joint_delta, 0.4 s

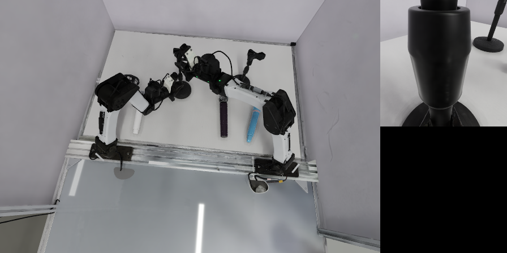R joints 50 121 95 13 -7 -1, 390 105 237, 51 82 -24, -85 53 1, 24. L joints -34 121 40 69 12 2, 386 102 64, 68 -70 -22, -71 -70 0, 17. Camera -195 9 986, 35 2 -94, 9 -100 1

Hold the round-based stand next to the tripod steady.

R499499491598493506476 L501510491462498500483
